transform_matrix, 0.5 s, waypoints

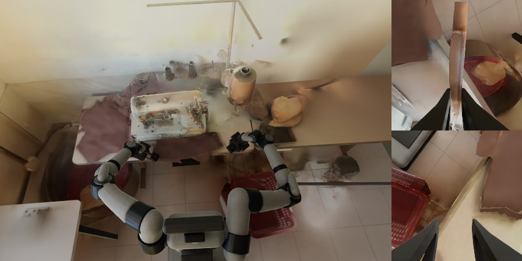R 451 -238 115, -3 43 -90, 80 56 24, 36. L 468 288 54, 5 6 -100, -87 49 -2, 11. Camera -84 -18 1304, 49 -1 -87, -7 -100 -2
right matrix: -0.605 0.796 -0.026 0.451 0.714 0.556 0.426 -0.238 0.354 0.239 -0.904 0.115; gripper: 0.036
left matrix: -0.483 -0.874 0.053 0.468 -0.872 0.486 0.063 0.288 -0.081 -0.016 -0.997 0.054; gripper: 0.011

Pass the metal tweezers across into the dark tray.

right matrix: -0.291 0.957 -0.014 0.408 0.568 0.185 0.802 -0.144 0.770 0.225 -0.597 0.138
left matrix: -0.339 -0.935 -0.108 0.423 -0.816 0.349 -0.461 0.137 0.468 -0.068 -0.881 0.107; gripper: 0.000
